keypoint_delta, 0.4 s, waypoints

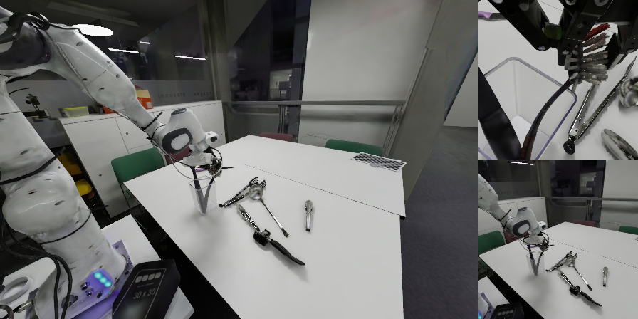R -143 378 696, 25 93 27, 95 -19 -23, 40. Camera 586, -3 41 91, 100 6 0

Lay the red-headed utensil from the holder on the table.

R511464511538492490463507508
